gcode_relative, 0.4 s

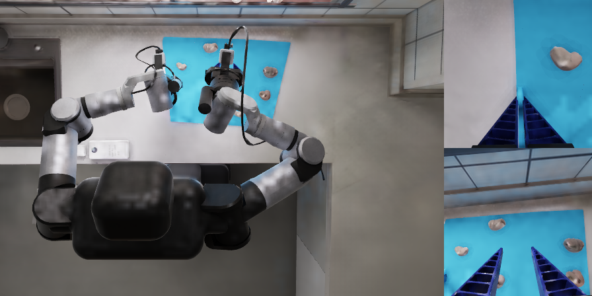R 420 -228 161, 61 -5 -79, -9 -100 0, 45. L 372 -11 17, 21 2 -98, 9 -100 0, 9. Camera 234 -191 1417, -7 -2 -100, 0 -100 2

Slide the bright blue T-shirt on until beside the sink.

T1 G91 G1 X0.0 Y0.0 Z0.0 A0.0 B0.0 C0.0 S44.9
T2 G91 G1 X0.0 Y25.3 Z2.7 A0.0 B0.0 C0.0 S0.0
